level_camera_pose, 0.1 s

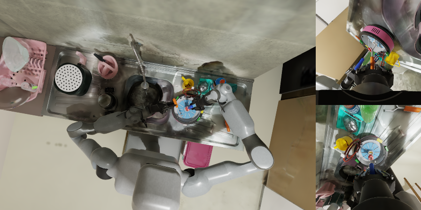R 206 1284 95, -40 90 -17, 35 -2 -94, 20. L 109 1323 118, 94 26 24, -35 59 73, 18. Camera 1490, 0 100 9, 100 0 0
R551821274460590483535498406020 L527831280594526524465559573018

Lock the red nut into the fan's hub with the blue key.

R551827274461591483536498407000 L527831280594526524465559573004
